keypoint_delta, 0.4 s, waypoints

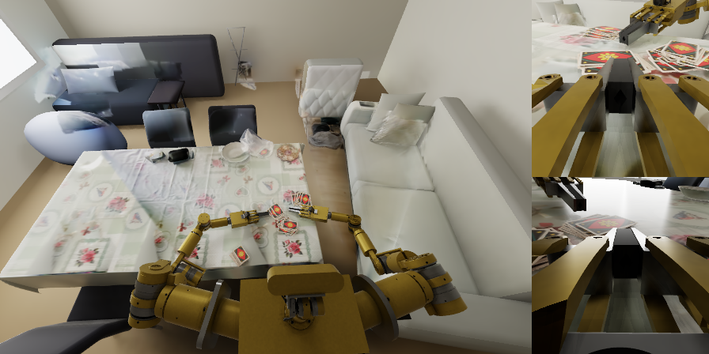R 145 1182 663, -92 23 31, 30 -6 95, 0. L -12 1177 626, 93 21 29, 31 -4 -95, 0. Camera 1201, -1 79 62, 100 1 0

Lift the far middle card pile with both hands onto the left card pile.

R463494517500502496500503496 L500500500
